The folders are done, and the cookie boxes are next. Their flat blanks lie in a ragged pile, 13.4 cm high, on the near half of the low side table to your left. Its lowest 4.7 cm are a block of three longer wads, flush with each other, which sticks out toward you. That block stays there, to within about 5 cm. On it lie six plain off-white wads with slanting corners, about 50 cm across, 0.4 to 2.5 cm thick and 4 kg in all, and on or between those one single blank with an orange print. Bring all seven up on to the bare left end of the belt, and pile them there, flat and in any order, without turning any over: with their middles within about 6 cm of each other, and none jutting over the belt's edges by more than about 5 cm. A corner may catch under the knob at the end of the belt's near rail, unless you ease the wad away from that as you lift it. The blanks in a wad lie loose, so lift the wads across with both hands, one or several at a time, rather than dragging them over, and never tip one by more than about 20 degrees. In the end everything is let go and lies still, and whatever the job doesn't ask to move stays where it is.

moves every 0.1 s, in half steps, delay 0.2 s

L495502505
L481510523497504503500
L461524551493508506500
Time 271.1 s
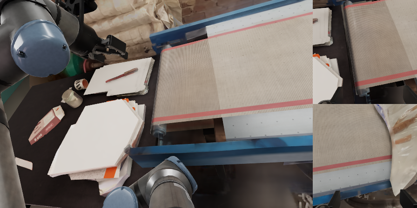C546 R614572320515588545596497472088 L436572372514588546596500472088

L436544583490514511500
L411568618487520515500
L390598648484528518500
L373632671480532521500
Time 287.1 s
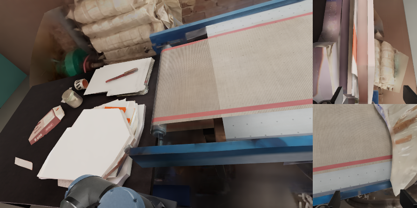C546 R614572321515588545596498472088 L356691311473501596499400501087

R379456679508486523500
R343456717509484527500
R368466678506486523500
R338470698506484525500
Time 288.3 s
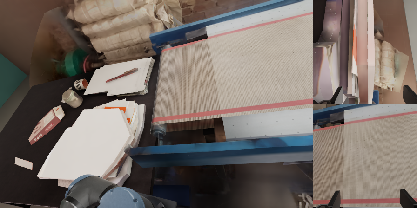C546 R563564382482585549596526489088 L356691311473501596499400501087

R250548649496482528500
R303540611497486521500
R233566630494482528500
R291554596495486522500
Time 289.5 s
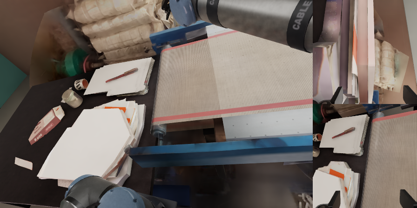C546 R480586421448577536584554506088 L356691311473501596499400501087

R238636496487478522500
R300606491490484517500
R256640470486480520500
R314610473489484515500
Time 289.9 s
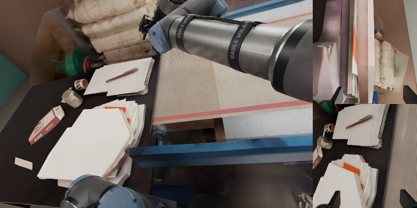C546 R451600423438573529578562510088 L356691311473501596499400501087

R276642451486480518500
R332610458489484515500
R302638437487482515500
R289656417486478518500
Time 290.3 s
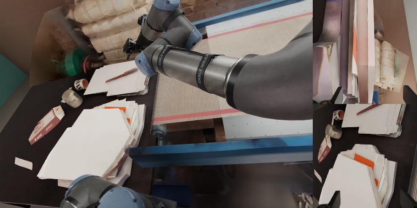C546 R426614420431570520573568512088 L356691311473501596499400501087

R330628428487482513500
R327640414485482514500
R340638407485482514500
R349636403486482512500
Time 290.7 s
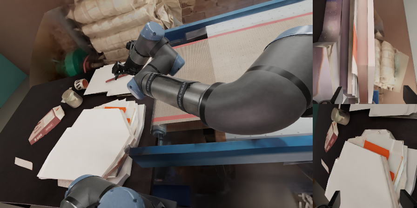C546 R403631412426566511567573514088 L356691311473501596499400501087

R369622408488484511500
R402596427492488508500
R437564451493492506500
R464538470497496503500
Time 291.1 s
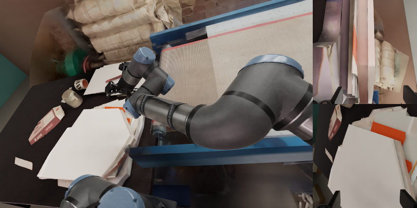C546 R385646401422563502562577514088 L356691311473501596499400501087

R482520484
R490510492
R495506495
R498504499
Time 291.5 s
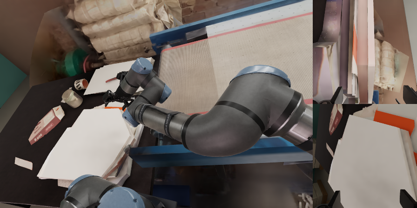C546 R379652396421561499561578514088 L356691311473501596499400501087

hold
hold
hold
hold
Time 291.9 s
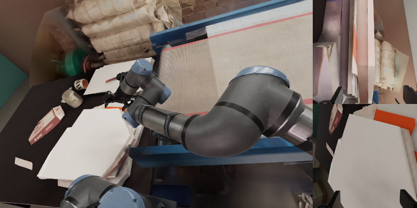C546 R379653396421561498560578514088 L356691311473501596499400501087

hold
L495500512500498500478
R500500500 L489500521500498500478
R500502500 L485502532500496500478
R498502500 L483502539
R498504500 L482504544500494500493
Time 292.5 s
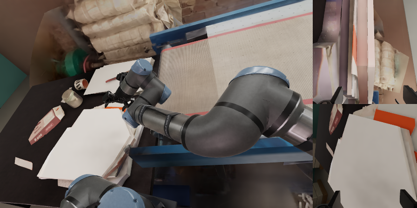C546 R378653396421561498560578514088 L356691312473501596499400501080

R498504499 L482504544
R498504499 L486504534
R498504499 L486502534
R498504499 L486502536
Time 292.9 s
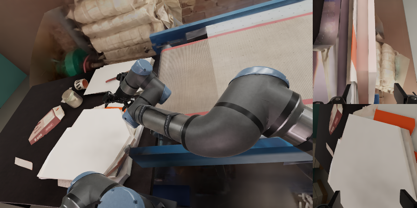C546 R378653396421561498560578514088 L354691316471501596499400501065

R498506499 L487502540
R498506499 L486502545
R498506500 L487500540
R498506499 L489502538500500500495
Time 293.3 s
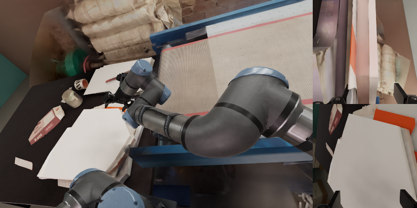C546 R378654396421561498560578514088 L352692321470501595499400501065

R498508499 L491504533500500500495
R498510499 L495504522500500500487
R496512499 L497506511500500500487
R496512499 L499508502500500500481
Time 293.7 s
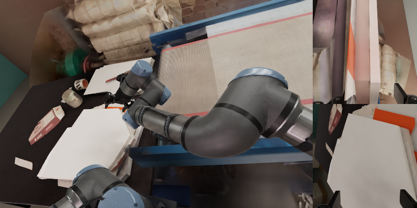C546 R378655396421561498560578514088 L351692325470501595499400501063

R496512499 L500510498500500500482
R496512499 L499508496500500500476
R496512499 L499506496500500500477
R496512499 L500500498500500500487
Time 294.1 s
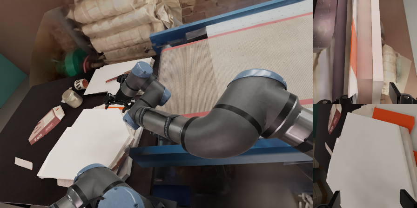C546 R377656396421561498560578514088 L350693326470501595499400501048

R496512499 L500494498502500500488
R496512499 L500484498501500496490
R496512499 L498474499500500492490
R496512499 L496464499500498490490
